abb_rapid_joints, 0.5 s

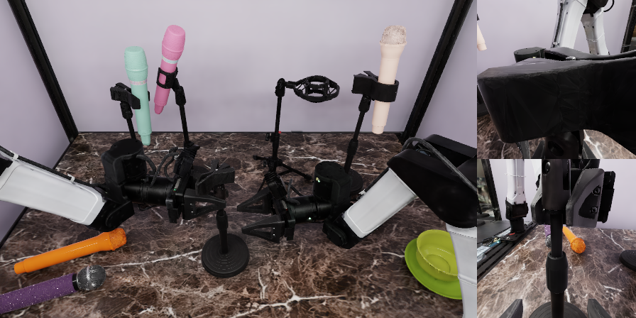R joints 39 120 49 68 -65 -3, 262 -23 128, -18 98 -2, 98 18 -1, 55. L joints -37 104 47 53 60 3, 254 26 195, -12 -99 -3, -99 12 0, 25. Camera -171 -21 648, 77 2 -64, 2 -100 -1
T_ROB_R: MoveAbsJ [38.9,120.3,48.6,68.0,-64.8,-3.3], vmax, fine, tool0;
T_ROB_R: g_MoveTo 55.3;
T_ROB_L: MoveAbsJ [-37.0,104.0,47.4,53.4,59.9,3.1], vmax, fine, tool0;
T_ROB_L: g_MoveTo 25.2;

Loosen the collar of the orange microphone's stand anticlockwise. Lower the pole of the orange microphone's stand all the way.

T_ROB_R: MoveAbsJ [38.8,120.3,48.5,68.0,-65.0,-3.2], vmax, fine, tool0;
T_ROB_R: g_MoveTo 55.6;
T_ROB_L: MoveAbsJ [-37.0,107.1,44.9,58.3,59.0,3.2], vmax, fine, tool0;
T_ROB_L: g_MoveTo 0.0;
